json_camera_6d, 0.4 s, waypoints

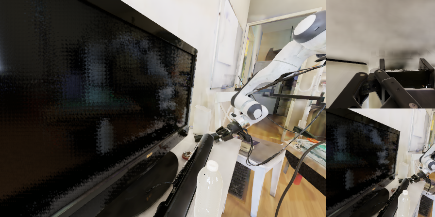R 347 203 810, -80 57 17, -4 24 -97, 55. Camera 403, 3 -97 -24
{"arm": {"position": [0.347, 0.203, 0.810], "rotation": [0.595, 0.785, 0.170, -0.039, 0.239, -0.970], "gripper": 0.055}}

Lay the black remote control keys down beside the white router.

{"arm": {"position": [0.341, 0.202, 0.816], "rotation": [0.591, 0.787, 0.175, -0.035, 0.242, -0.970], "gripper": 0.016}}
